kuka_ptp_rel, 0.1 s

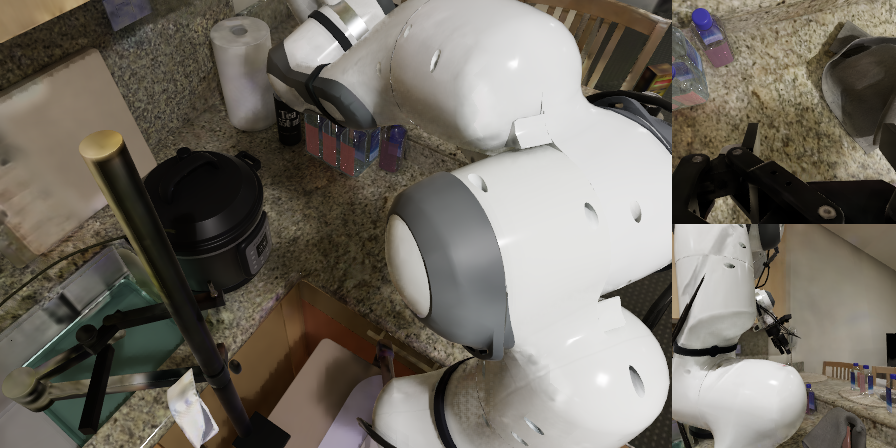R joints 27 -6 23 -117 -28 116 -99, 429 367 387, 42 -22 -88, -33 -94 7, 88. Camera -211 69 934, 52 33 -79, 53 -85 0

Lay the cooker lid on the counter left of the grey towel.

PTP_REL {A1 1.09, A2 1.78, A3 1.20, A4 2.63, A5 1.94, A6 -1.47, A7 0.37}
GRIP(88.6)
